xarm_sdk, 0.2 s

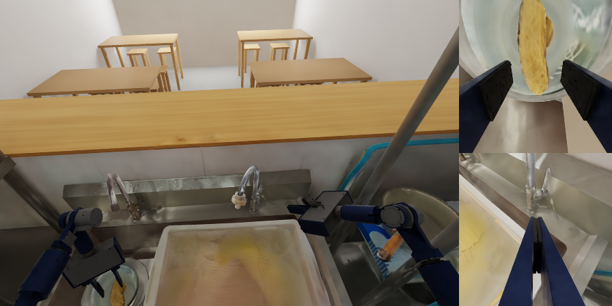R 567 -190 397, 52 54 -66, 72 -70 0, 0. L 379 432 203, -24 -15 -96, 53 -85 0, 53. Base. Camera 114 -2 1032, 76 4 -65, 3 -100 -2
right.set_servo_cartesian([567.1, -190.0, 396.9, -179.9, -49.0, 45.8])
right.set_gripper_position(0)
left.set_servo_cartesian([379.3, 431.8, 202.8, 180.0, 16.7, 32.2])
left.set_gripper_position(521)
base.move(0.0, 0.0, 0.0)

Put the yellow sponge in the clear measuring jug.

right.set_servo_cartesian([567.1, -189.8, 396.9, -179.9, -49.0, 45.8])
left.set_servo_cartesian([375.4, 441.6, 254.5, 179.9, 12.1, 32.1])
left.set_gripper_position(507)
